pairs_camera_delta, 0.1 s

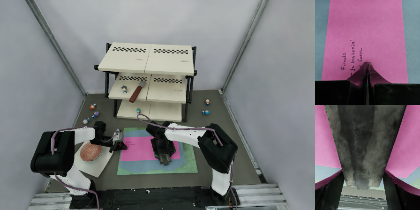R 39 289 788, -1 60 80, 97 -21 16, 65. L -190 255 819, 88 29 37, 4 74 -68, 0. Camera 811, -1 -65 -76

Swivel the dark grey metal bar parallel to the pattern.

R: position x=+23 y=-11 z=+3 rotation rx=+0.5 ry=-14.2 rz=-16.2 grip=-41 | L: position x=-14 y=+23 z=+13 rotation rx=-1.3 ry=-5.2 rz=+4.4
